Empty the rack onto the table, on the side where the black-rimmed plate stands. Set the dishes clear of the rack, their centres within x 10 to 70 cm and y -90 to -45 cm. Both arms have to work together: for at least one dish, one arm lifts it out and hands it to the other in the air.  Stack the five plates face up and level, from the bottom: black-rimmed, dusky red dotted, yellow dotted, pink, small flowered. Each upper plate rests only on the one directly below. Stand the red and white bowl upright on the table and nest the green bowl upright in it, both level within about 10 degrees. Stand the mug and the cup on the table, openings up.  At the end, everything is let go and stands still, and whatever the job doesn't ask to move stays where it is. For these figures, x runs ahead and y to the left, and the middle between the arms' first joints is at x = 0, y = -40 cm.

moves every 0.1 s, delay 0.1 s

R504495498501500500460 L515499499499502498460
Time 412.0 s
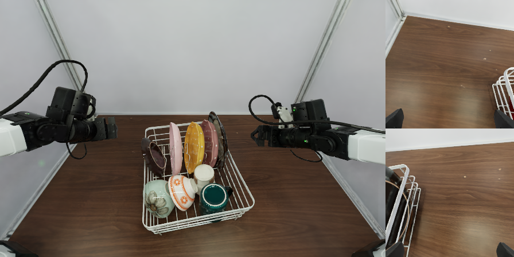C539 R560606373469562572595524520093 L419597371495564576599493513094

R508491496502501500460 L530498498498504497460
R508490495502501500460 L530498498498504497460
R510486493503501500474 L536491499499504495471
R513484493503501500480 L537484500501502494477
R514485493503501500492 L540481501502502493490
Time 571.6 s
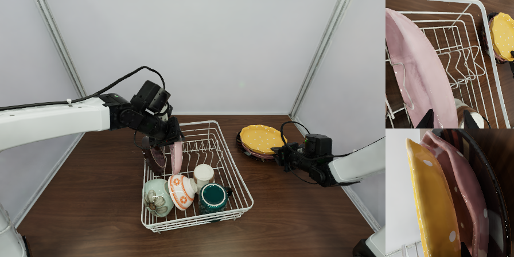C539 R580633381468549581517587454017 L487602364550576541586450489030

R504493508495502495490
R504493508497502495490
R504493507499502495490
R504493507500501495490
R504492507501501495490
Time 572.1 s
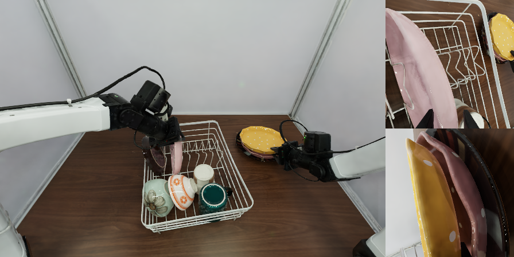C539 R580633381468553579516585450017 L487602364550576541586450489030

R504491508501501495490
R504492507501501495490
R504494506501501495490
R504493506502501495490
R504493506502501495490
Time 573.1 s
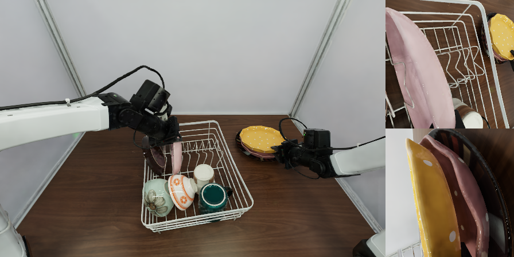C539 R580632382470555578520584449017 L487601364550576541586450489009

R501496503 L500503501500500500492
R501496503 L500503501
R501496503 L500503501
R502496503 L500503501
R502496503 L500503501
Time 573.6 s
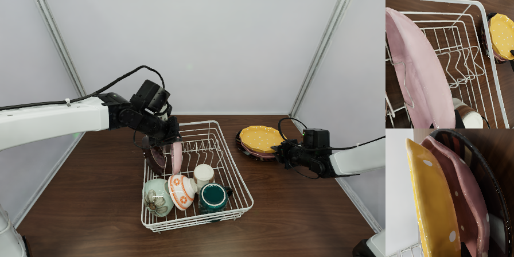C539 R580632382471555578521583449017 L487601364550576541586450489009

R502496503 L493498501502500495492
R501497503 L486493501503500490492
R501496503 L482486500504501485492
R502497503 L481482500504501482492
R501497503 L484478500505501482492
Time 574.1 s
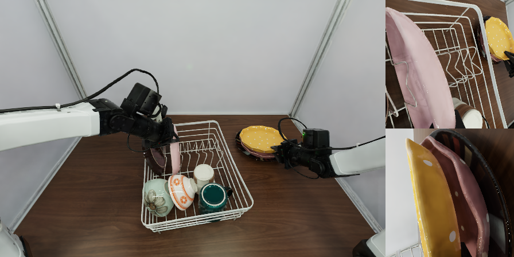C539 R580632382471555578521583449017 L483601363556571543581443488009

R501497502 L486476499506501483492
R501497502 L489473500506501484492
R501497502 L490473500506500485492
R501497502 L492472501506500487492
R501497502 L494472501506500488492
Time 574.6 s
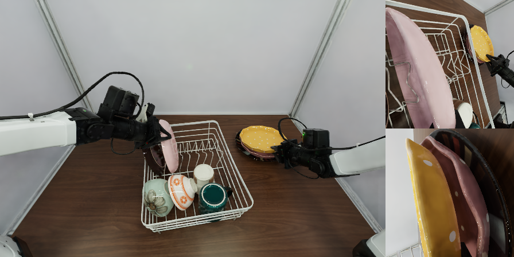C539 R580632382471555578520583449017 L478596361567559545571431485009

R501497502 L496471501506500489492
R501497502 L497471501506499490492
R501497502 L499472500506499491492
R500497502 L500472500507499492492
R499497501 L503469501506499494492
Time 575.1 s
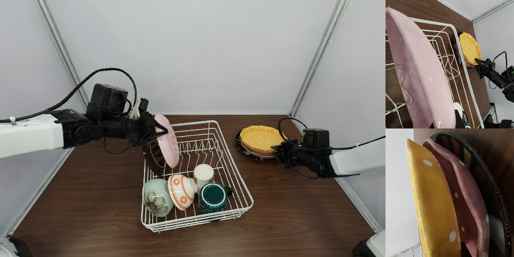C539 R580632382472555578520583449017 L476590361571551548565426482009

R498497501 L505467501506499496492
R499497501 L510460502506499500492
R499497501 L514449503507498503492
R499497501 L519444503506498507492
R498497501 L521452503505498511492
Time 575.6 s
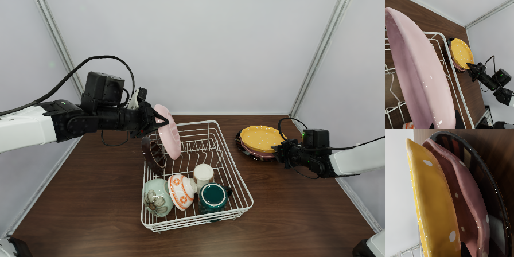C539 R580632382472555578520583449017 L478578361572546552564426478009

R499497501 L513480504501498512492
R499497501 L504503503498497511492
R499497501 L497515502497498509492
R499497501 L497511503498498506492
R499497501 L501505504500499504492
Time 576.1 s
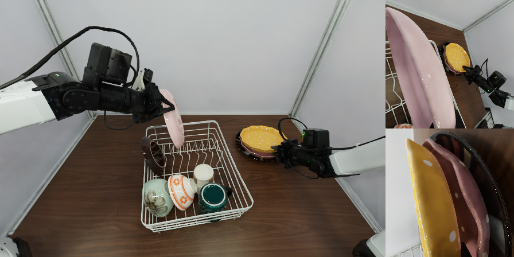C539 R580632382472555578520583449017 L483568361567551554569431478009

R499497501 L502502505
R498498501 L503499504
R499498501 L502496502
R499498501 L502494500
R499498501 L501495499
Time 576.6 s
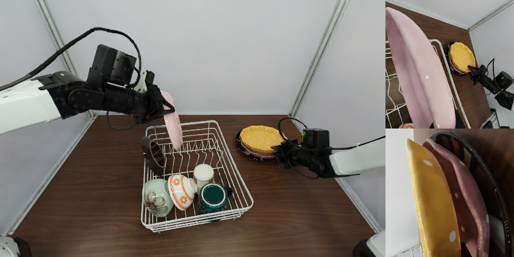C539 R580632382472555578520583449017 L483570362565553554572434479009

R499498501 L501496499
R499498501 L500497500
R499498501 L500497500
R499498501
R500498501
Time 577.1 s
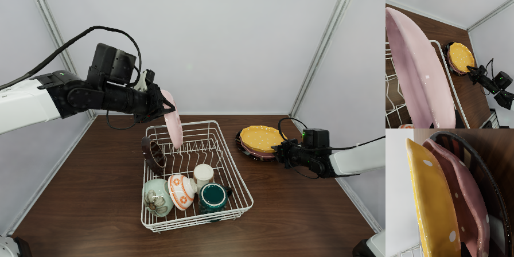C539 R580632382472555578520583449017 L483570362565553554572434478009

R500498501
R500498501
R499498501
R500498501
R500498501
R500498501
R500498501
R500498501
R500498501
R499498501
R499499503
R498500505
R499500506
R499500505
R500500504
R500499504
R500499503
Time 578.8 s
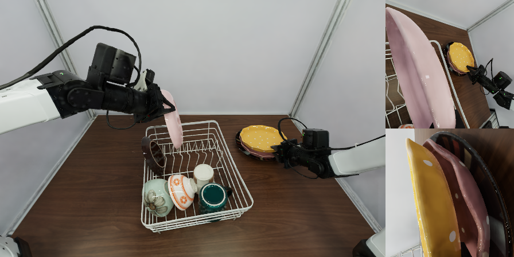C539 R580632383472554579520584449017 L483569362565553554572434478009

R500499503
R500499503
R500499503
R500499503
R500499503
R500499502
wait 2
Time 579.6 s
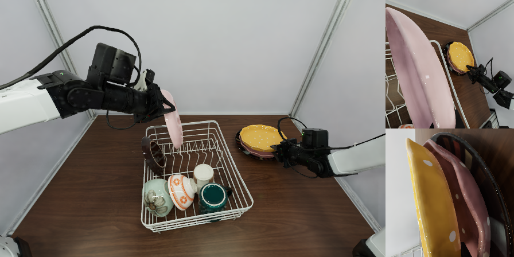C539 R580632384472554579520584450017 L483569362565553554572434478009

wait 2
R500500500498500499516 L502499498503502503492
R500501500496499498516 L504498496506504507492
R500501500493500497515 L506498494510506512492
R500506495489500496500 L509501492512508517492
R500509493485500495500 L509509492512509522492
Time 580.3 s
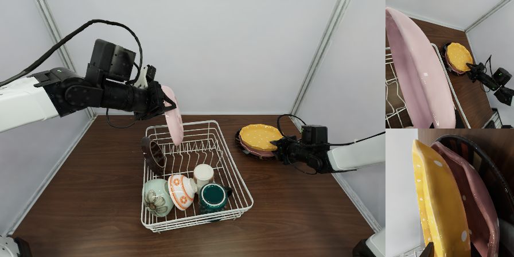C539 R580630386472555579520584449032 L484566361566551556573438471009

R500511490483499493500 L508516493512509526492
R500511489480499492500 L508525495511509528492
R500512487478498491500 L508531496510509530492
R500514485475498490500 L508533496510509531492
R500518483473498489500 L507532496510509531492
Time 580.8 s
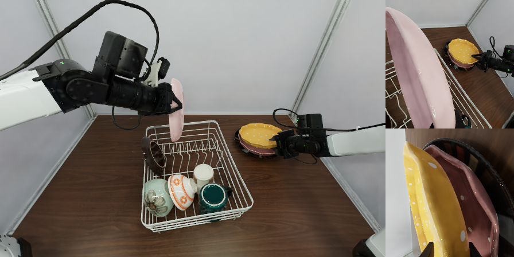C539 R580629388476567570523574437032 L489565357561555557579461453009

R502516474472498489500 L506531496511509530492
R505513464472498490500 L505531495511509530492
R509504453476498492500 L505530496511509530492
R512496446480498494500 L505529497510509529492
R511496448484498495500 L503526499508506524492
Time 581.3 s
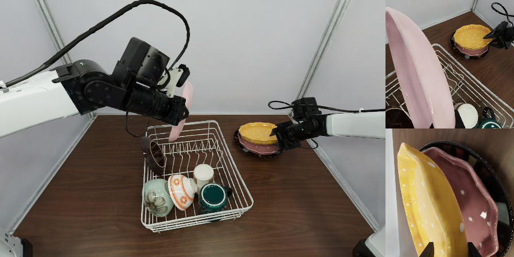C539 R580624388481580557528560426032 L493569355552562559579491440009

R506486454487496496500 L501527498508507525492
R500484461489494498500 L502527497509507526492
R492488457488489499500 L504526496510509528492
R485492452488485500500 L506527496511509529492
R486506453486486500500 L501526498508507524492
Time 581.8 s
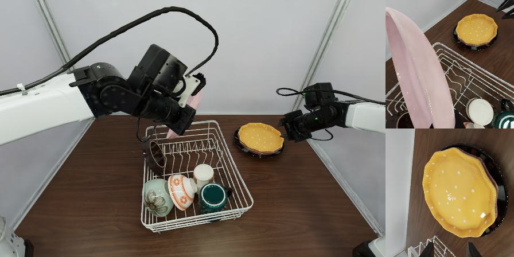C539 R580608384479576561532564430032 L497572353544565561572515432009

R482506453487484501500 L500525499508506524492
R476505453489481501500 L500524499509507525492
R479511456488484501500 L499522499508505522492
R476503455490482501500 L502524497508506524492
R476500456491481502500 L501524497509507525492
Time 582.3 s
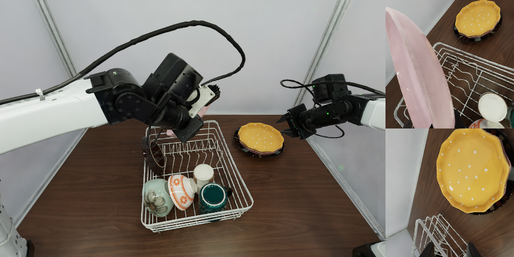C539 R574598378468572561540569439032 L499575352538566565559536428009

R480508459489483501500 L499521499508505522492
R478505457491482501500 L500521499509506523492
R476503456491480501500 L500520498510507525492
R479510459490483500500 L499519500508505522492
R478504458491482501500 L501519498509506523492
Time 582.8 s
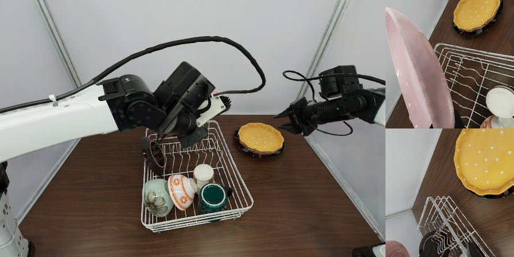C539 R567588373456567560547574452032 L502577350533565568545553428009

R477502457492481501500 L500519498510507525492
R481509460490483500500 L498518499509505522492
R479504459491481501500 L500517498510506523492
R478503457492480501500 L501516498511506524492
R482510460490483500500 L499515500510504521492
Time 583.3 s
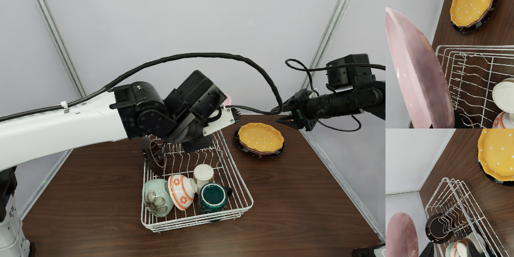C539 R560578367444560557551579466032 L504578349529563572527567431009

R479505458492482501500 L501514499511505523492
R479502457492481501500 L501512499512506524492
R482508462491483500500 L500511501511504521492
R482507462491483500500 L500511500511505521492
R484511463491484500500 L500509500511504519492
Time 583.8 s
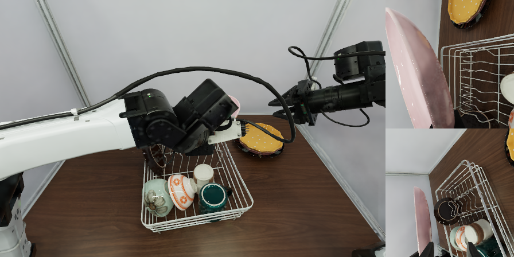C539 R553568361433553552552583482032 L506578347525559576508577437009

R484512464490484499500 L501508501511504519492
R487514467490486499500 L501510501509502516492
R486519472489488498500 L501510501509501515492
R486527476488490498500 L500510502508501514492
R486531478487491497500 L500508502508501513492
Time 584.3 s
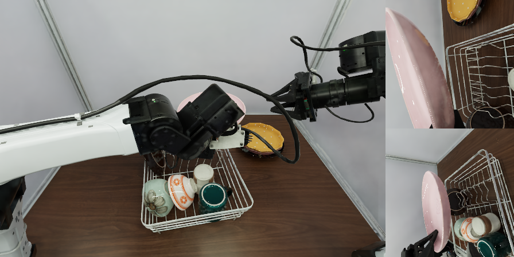C539 R548562356426549546552585493032 L507577346523555580493583444009

R487532482487492497500 L500508502507500512492
R488532484488493497500 L500509501507500512492
R488533486488494497500 L500510501506500511492
R488534488487494497500 L500510501506500511492
R490536489487495497500 L500511501506499510492
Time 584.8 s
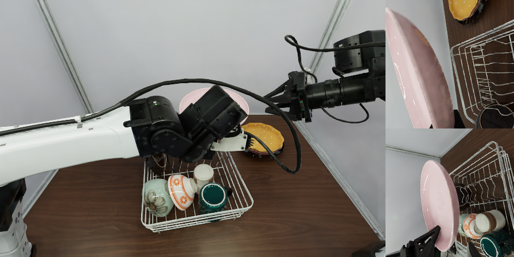C539 R544561354423547543551586498032 L508575346523552582485585450009

R494538490485496496500 L499512502505498509492
R496538489485497496500 L498513502504498508492
R498539489484497496500 L498515502502497508492
R498539489484497496500 L497515502502497507492
R498539488484497496500 L497516502502497507492
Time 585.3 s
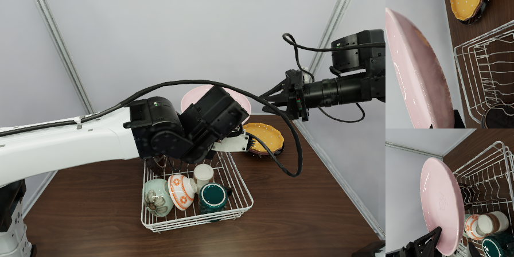C539 R542560355422546543551586500032 L508574346523550583483587453009

R499540488484497495500 L497514501501498506492
R499539488484498495500 L497512500501498505492
R500535488486498496500 L497509500500499504492
R501525490489499497500 L497508499500499504492
R502513492493499498500 L498506499
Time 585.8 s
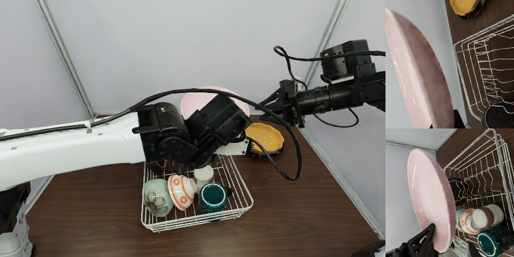C539 R541568353423552536553584493032 L508577346519549585480587454009

R501504496497500499500 L498504499
R501500498 L498502499
R501498500 L499502500
R500497501
R500497501
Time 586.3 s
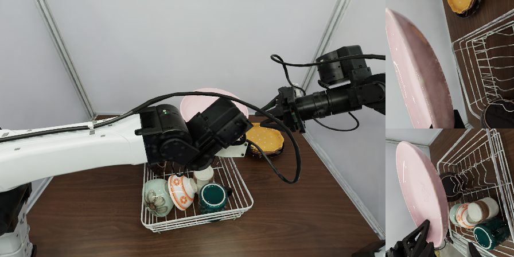C539 R542571351423555533554583489032 L508578346518550585478586454009

R500497501
R500497501
R500497501
R500497501
R500497501
R500497501
R500497501
R500497501
R501497501
R501497501
R495499506502498500525
R490500512503496501525
R482505515503495501517
R477508517503495501500
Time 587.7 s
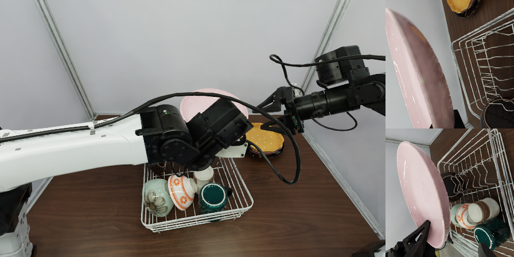C539 R541571352423555533554583489056 L508578346517550585478586454009

R478505513503495501500
R481502511504497501500
R485502511503499501500
R487503511
R489505511
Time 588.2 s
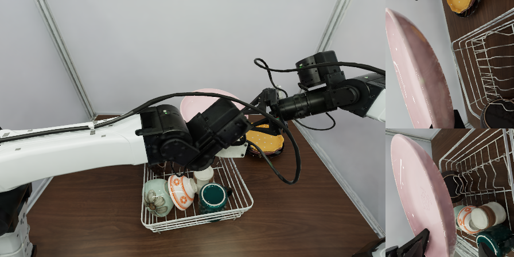C539 R533574355421553529554584494056 L508578346517550585478586454009

R491506510
R492507509
R492508509
R492509509
R494509508
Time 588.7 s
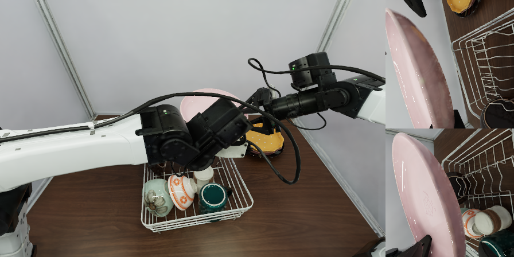C539 R530575357420552530553584495056 L508578346517550585478586454009

R497508507
R499507506
R500507505
R500507505
R500507504
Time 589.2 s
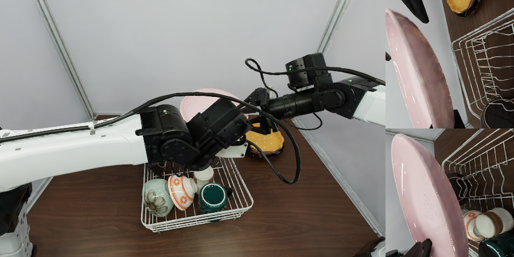C539 R529575358420552530553585495056 L508578346517550585478586454009

R500507504
R500505502
R500503501
hold
hold
